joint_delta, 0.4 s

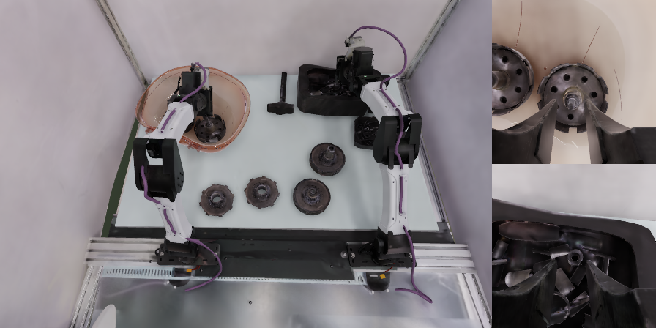R joints 4 142 123 -10 0 0, 674 -251 118, 88 8 -48, 8 -100 0, 34. L joints -4 110 87 -23 0 0, 500 273 135, 69 -5 -72, -7 -100 0, 31. Camera -156 64 950, 46 6 -88, 2 -100 -6

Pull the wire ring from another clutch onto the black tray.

R501492535455501497501 L500498505472501499501
